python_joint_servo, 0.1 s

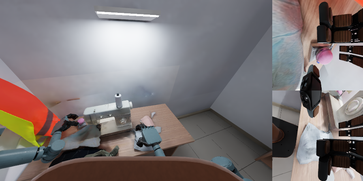R joints 126 -86 -23 84 -57 -85 -54, 333 -20 109, -5 39 -92, -99 11 10, 81, tips -74 -62 116, -96 -156 118, -73 -168 115, -14 -82 62, 5 -92 52. L joints -136 -42 13 82 40 -82 15, 480 554 83, 31 -48 -82, 68 72 -16, 81, tips -74 66 113, -91 159 115, -67 171 112, -12 82 59, 8 92 53. Torso joints 136. Base. Camera 54 0 711, 84 0 -55, 0 -100 -1
right.servo_j([2.198, -1.502, -0.398, 1.459, -0.990, -1.491, -0.942])
right.gripper.move(0.081)
right.move_thumb(-0.074, -0.062, 0.116)
right.move_index(-0.096, -0.156, 0.118)
right.move_middle(-0.073, -0.168, 0.115)
right.move_ring(-0.014, -0.082, 0.062)
right.move_little(0.005, -0.092, 0.052)
left.servo_j([-2.374, -0.732, 0.235, 1.434, 0.701, -1.432, 0.263])
left.gripper.move(0.081)
left.move_thumb(-0.074, 0.066, 0.113)
left.move_index(-0.091, 0.159, 0.115)
left.move_middle(-0.067, 0.171, 0.112)
left.move_ring(-0.012, 0.082, 0.059)
left.move_little(0.008, 0.092, 0.053)
torso.move(0.136)
base.move(0.000, 0.000, 0.000)

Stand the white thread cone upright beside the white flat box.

right.gripper.move(0.083)
right.move_thumb(-0.073, -0.062, 0.116)
right.move_index(-0.096, -0.155, 0.118)
right.move_middle(-0.072, -0.168, 0.115)
right.move_little(0.005, -0.092, 0.053)
left.servo_j([-2.404, -0.702, 0.245, 1.498, 0.687, -1.447, 0.291])
left.gripper.move(0.084)
left.move_index(-0.091, 0.158, 0.115)
left.move_middle(-0.067, 0.170, 0.112)
left.move_little(0.008, 0.092, 0.054)
base.move(0.000, 0.000, 0.001)
